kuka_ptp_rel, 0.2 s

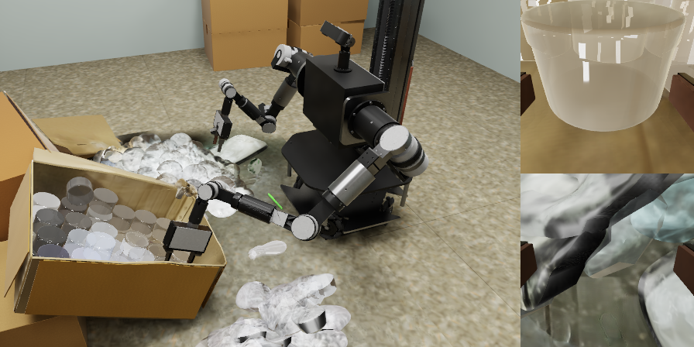R joints 112 -71 -81 -116 21 123 1, 392 -476 199, 28 0 -96, -2 -100 0, 74. L joints -139 -87 142 -65 -11 85 39, 768 336 249, 48 18 -86, -87 -7 -50, 74. Camera 881 1466 1391, -29 -77 -56, -94 35 0

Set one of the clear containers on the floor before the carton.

L: PTP_REL {A1 0.07, A2 -0.05, A3 0.07, A4 0.37, A5 0.12, A6 -0.39, A7 -0.02}
